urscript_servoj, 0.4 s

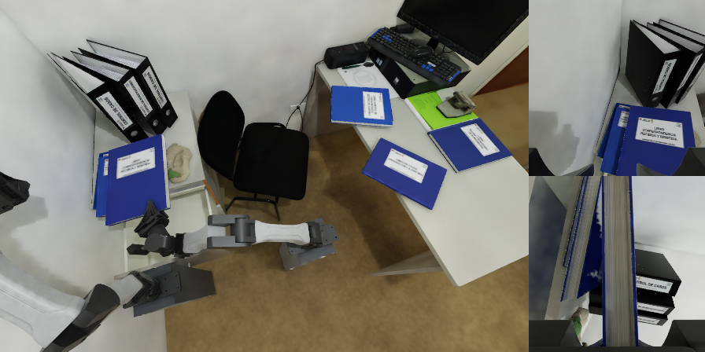R joints 77 154 103 47 53 -96, 290 244 72, 91 41 -4, -3 17 98, 26. L joints 34 74 111 -68 20 11, 267 424 405, 87 17 -47, 20 -98 1, 46. Camera -92 -87 906, 41 -12 -91, -29 -96 0
servoj([1.3505, 2.6794, 1.7898, 0.8127, 0.9205, -1.6800]) # right
rq_move(164) # right
servoj([0.5960, 1.2926, 1.9429, -1.1794, 0.3529, 0.1882]) # left
rq_move(95) # left

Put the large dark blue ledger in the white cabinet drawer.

servoj([1.3606, 2.5411, 1.7136, 0.8617, 0.8772, -1.6242]) # right
rq_move(255) # right
rq_move(96) # left
